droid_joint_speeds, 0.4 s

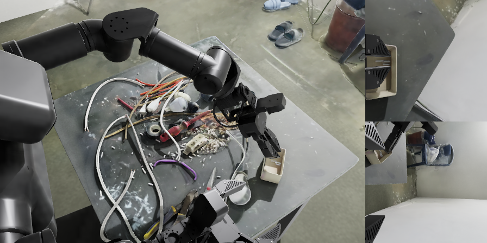R joints 7 -6 -11 -160 -18 73 3, 476 -225 232, 94 16 -29, 16 -99 -2, 108. L joints 85 169 64 -54 106 31 0, 668 -44 69, 46 -41 -79, -66 -75 0, 18. Camera 183 -428 897, 26 57 -78, 92 -40 1

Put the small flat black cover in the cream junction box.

[0.00, 0.00, 0.00, 0.00, 0.00, 0.00, 0.00, 0.00, -0.09, -0.09, 0.03, -0.15, 0.04, 0.05, 0.07, 0.82]
